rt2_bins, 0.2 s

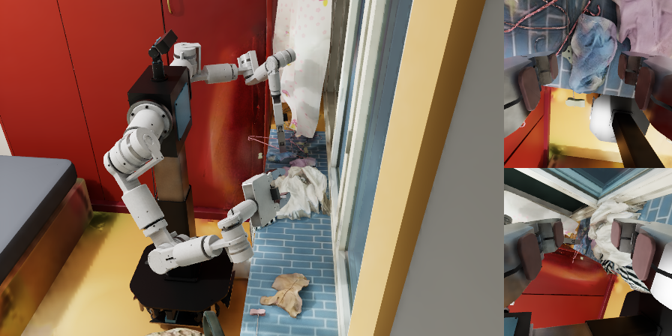R 515 -264 277, 33 89 -32, 24 -41 -88, 79. L 492 338 86, 13 5 -99, 10 -99 -4, 101. Camera 532 -1624 1276, -8 82 -56, 100 10 0

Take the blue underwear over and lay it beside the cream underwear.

0 128 128 128 128 128 128 57 133 124 116 128 132 116 1
